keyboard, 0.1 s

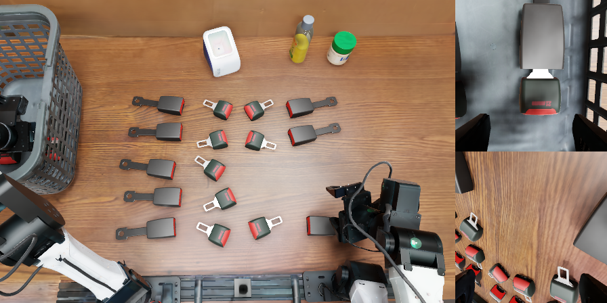R 257 761 154, -32 83 45, 15 51 -84, 73. L -477 760 314, 5 95 31, 100 -6 4, 59. Camera 888, 1 94 35, 100 -1 0

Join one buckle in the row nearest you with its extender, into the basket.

R> d1 f3 s1 k1 e1 L> r14 s4 i1 e1
